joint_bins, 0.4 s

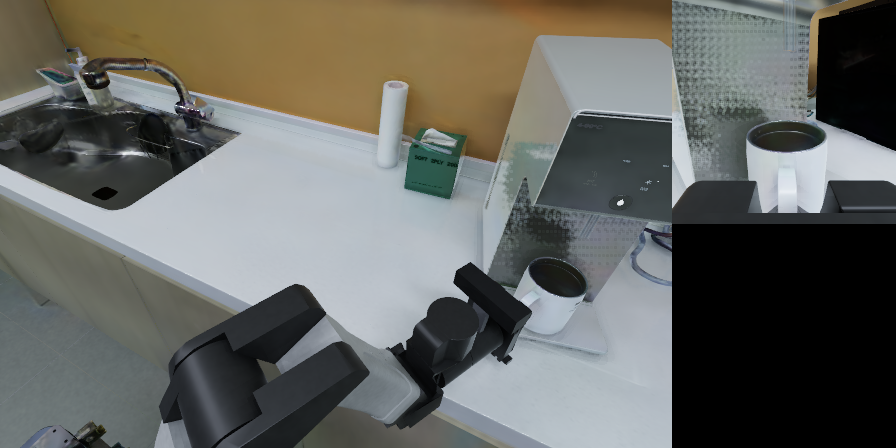R joints -30 123 65 62 0 0, 515 -294 65, 86 -50 7, -50 -87 -1, 11. Camera 70 -210 544, 67 36 -65, 47 -88 0

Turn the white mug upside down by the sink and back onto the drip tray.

128 128 127 130 129 128 102
